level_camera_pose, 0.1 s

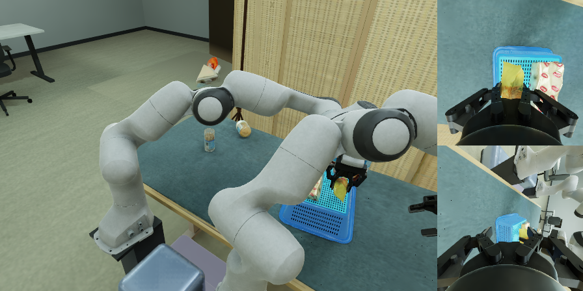R 579 631 533, -70 64 33, -57 -77 27, 85. L 450 697 747, -1 100 0, -91 0 41, 40. Camera 856, 0 57 82, 100 -1 0
R645658383430564533443423527085 L612674437499600500409500541040

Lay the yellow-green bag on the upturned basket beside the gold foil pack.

R645658383430563533443423527085 L613679437500600500409500542040
